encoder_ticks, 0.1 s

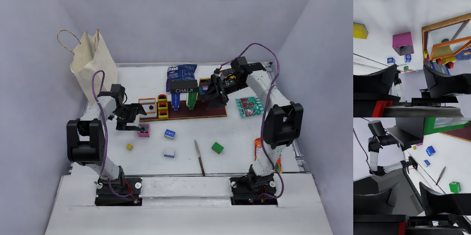R joints 10 106 95 -69 -62 13, 303 -90 249, -9 88 -46, 1 -46 -89, 59. L joints -1 92 62 -54 18 -83, 290 212 101, 8 -32 -94, 98 -14 13, 79. Camera -171 40 954, 49 0 -87, -1 -100 0
2164,3250,3130,1261,1348,2195,59,2032,3096,2753,1432,2258,1106,79

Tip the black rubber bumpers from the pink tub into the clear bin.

2164,3250,3130,1261,1348,2195,59,2067,3137,2750,1437,2317,1083,79
